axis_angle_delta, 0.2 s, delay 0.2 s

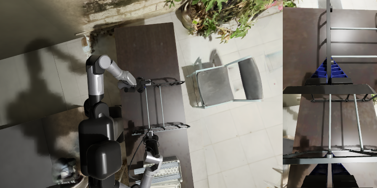R 318 -22 124, -1 54 -84, 100 1 0, 11. L 315 367 127, 50 -3 -86, 1 -100 4, 9. Camera 277 219 1428, 0 6 -100, 100 -10 -1

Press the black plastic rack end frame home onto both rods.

right position: 0.0 -0.3 0.1; rotation: 0.98 -0.15 -0.13 0.7; gripper: 0.0
left position: 0.0 0.1 0.0; rotation: -0.76 0.02 -0.65 0.7; gripper: 0.0
